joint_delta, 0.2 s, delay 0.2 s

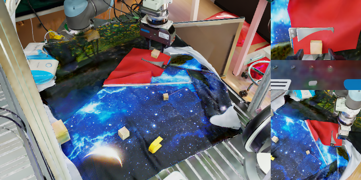R joints 15 -96 118 -111 -90 76, 373 213 68, 1 0 -100, -87 -49 0, 56. Camera 1196 -382 930, -57 34 -75, 51 86 0

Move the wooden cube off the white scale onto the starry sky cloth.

R499518530454500499499
